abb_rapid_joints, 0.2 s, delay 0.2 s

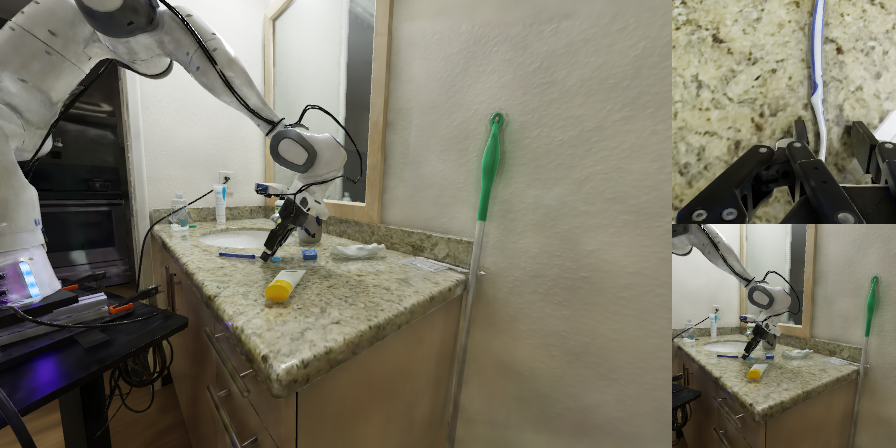R joints -42 34 -12 -103 17 105 10, 346 -379 14, -15 51 -85, 96 28 0, 34. Camera -185 -800 201, 91 39 -15, 40 -92 3
MoveAbsJ [-41.8,34.0,-12.2,-102.7,17.3,104.8,9.5], vmax, fine, tool0;
g_MoveTo 34.0;

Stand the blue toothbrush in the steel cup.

MoveAbsJ [-42.2,34.0,-12.0,-102.8,17.0,104.6,9.2], vmax, fine, tool0;
g_MoveTo 30.2;
